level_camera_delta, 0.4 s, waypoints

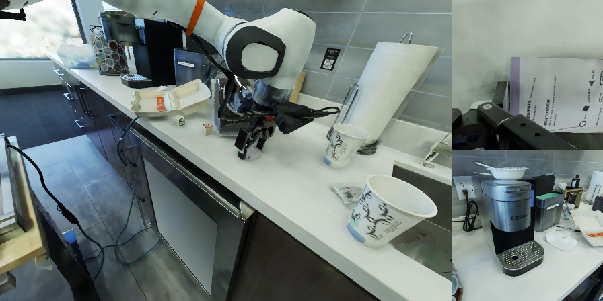R 104 296 450, -10 99 9, -72 -1 -69, 87. Camera 298, 5 55 84, 100 -9 0

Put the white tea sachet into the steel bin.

R503501498498502498496
